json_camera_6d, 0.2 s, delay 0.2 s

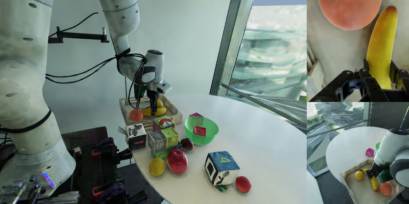R -3 54 863, -4 79 61, -12 -61 78, 34. Camera 493, 4 -88 -47
{"arm": {"position": [-0.003, 0.054, 0.863], "rotation": [-0.992, 0.038, -0.119, -0.117, -0.613, 0.781], "gripper": 0.034}}

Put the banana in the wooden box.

{"arm": {"position": [-0.004, 0.055, 0.862], "rotation": [-0.992, 0.032, -0.122, -0.116, -0.611, 0.783], "gripper": 0.001}}
